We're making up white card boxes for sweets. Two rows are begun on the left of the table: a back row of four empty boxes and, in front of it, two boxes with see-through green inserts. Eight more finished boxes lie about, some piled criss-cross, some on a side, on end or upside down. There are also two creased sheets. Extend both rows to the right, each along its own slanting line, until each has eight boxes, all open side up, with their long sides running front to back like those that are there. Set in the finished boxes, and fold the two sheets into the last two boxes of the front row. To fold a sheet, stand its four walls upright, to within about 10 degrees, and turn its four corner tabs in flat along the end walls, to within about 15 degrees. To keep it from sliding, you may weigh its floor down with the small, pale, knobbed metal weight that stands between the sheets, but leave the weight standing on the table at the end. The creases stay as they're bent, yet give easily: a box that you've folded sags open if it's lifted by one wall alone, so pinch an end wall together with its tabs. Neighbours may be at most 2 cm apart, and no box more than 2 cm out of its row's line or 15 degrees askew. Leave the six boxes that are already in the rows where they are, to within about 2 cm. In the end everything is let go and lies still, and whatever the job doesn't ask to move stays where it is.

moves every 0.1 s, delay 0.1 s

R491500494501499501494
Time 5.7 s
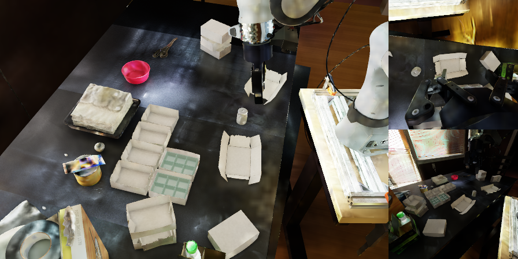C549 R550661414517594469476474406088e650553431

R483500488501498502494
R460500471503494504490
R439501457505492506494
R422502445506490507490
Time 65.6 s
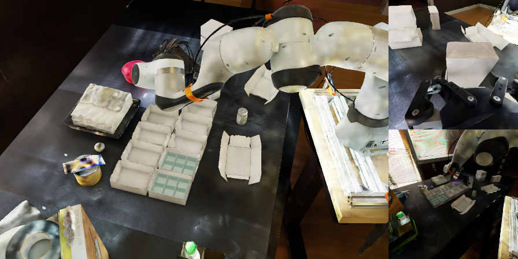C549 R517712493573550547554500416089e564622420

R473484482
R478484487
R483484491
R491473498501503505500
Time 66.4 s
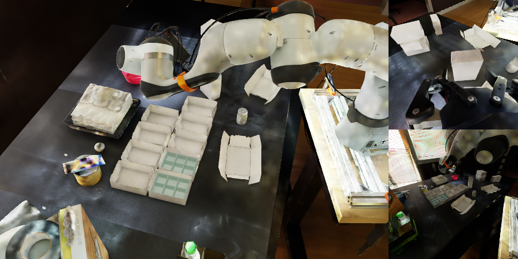C549 R507696491568557545547513413083e565617421

R525494504510535545500
R529502501507539544492
R530506499505541543500e545423495
R530507498502543541493e545430502
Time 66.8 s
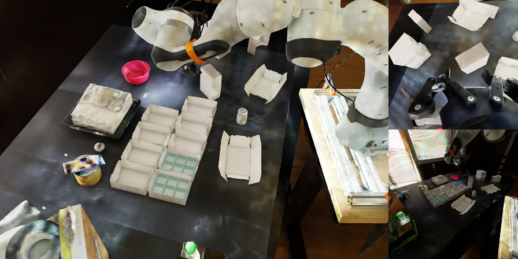C549 R508693496551579534504537407074e572598418

R528506498500545540500
R526503497496547538493
R524502497494548537500
R522501498490549534492
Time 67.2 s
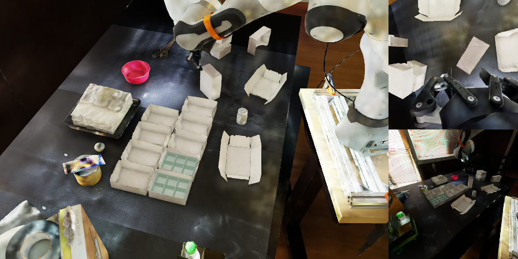C549 R513694500527595518448530420066e581583420

R521500498487550532500
R519499499484550529493
R518498501481550528500
R516497503477549525492e537471538
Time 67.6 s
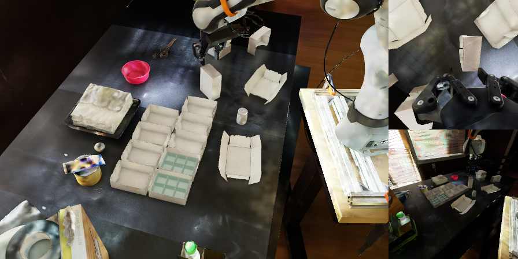C549 R517695502499600500410499457058e590573426

R515496504474549523500
R513495504471548521493
R512493505469547519500
R511493503464544516493
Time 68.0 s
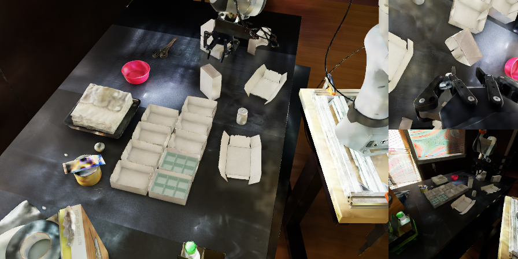C549 R522696507471594483405472511050e596569436

R511493502460542514500
R510493503457539512493
R511494505455538510495
R509505505458531507493
